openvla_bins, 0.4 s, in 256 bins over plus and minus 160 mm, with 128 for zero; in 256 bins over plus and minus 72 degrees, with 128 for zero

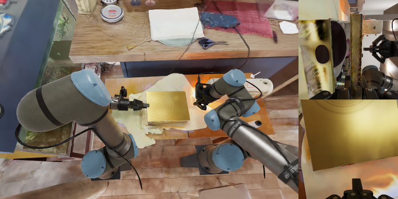R 275 25 882, -27 36 89, 11 -91 40, 0. L -12 40 918, 99 7 8, 10 -40 -91, 16. Camera 940, -2 -41 -91

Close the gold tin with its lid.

127 130 133 128 128 128 0 123 127 127 128 128 128 90
